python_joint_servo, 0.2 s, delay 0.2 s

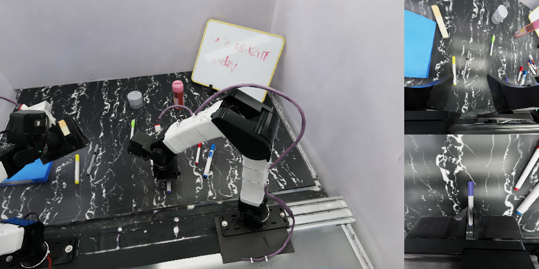R joints 59 94 51 -34 23 60, 189 -65 17, 45 -2 -89, -4 -100 0, 11. L joints -21 52 35 -21 -9 -30, 267 212 134, 78 -14 -61, 9 -94 33, 88. Camera -304 -102 765, 66 -10 -75, -15 -99 0
right.servo_j([1.035, 1.639, 0.889, -0.588, 0.408, 1.042])
right.gripper.move(0.011)
left.servo_j([-0.360, 0.913, 0.611, -0.364, -0.151, -0.518])
left.gripper.move(0.088)

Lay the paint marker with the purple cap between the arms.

right.servo_j([1.036, 1.639, 0.889, -0.594, 0.421, 1.045])
right.gripper.move(0.030)
